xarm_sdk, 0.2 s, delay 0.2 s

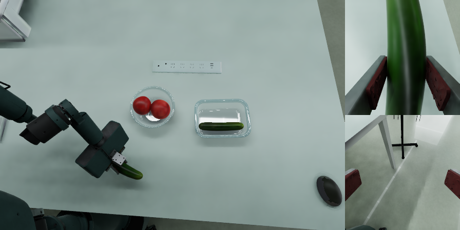R 319 -413 106, 78 1 -62, -1 -100 -2, 86. L 255 104 83, -1 -42 -91, -78 -56 26, 34. Camera 427 -43 762, 9 32 -94, 91 -42 -6
right.set_servo_cartesian([319.2, -412.6, 106.3, -177.8, -51.4, -2.3])
right.set_gripper_position(850)
left.set_servo_cartesian([254.8, 104.0, 82.7, 163.8, -18.9, -48.9])
left.set_gripper_position(333)

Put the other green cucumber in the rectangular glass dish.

right.set_servo_cartesian([319.2, -412.7, 106.3, -177.9, -51.5, -2.3])
left.set_servo_cartesian([256.5, 105.2, 106.6, 163.9, -18.9, -48.8])
left.set_gripper_position(206)
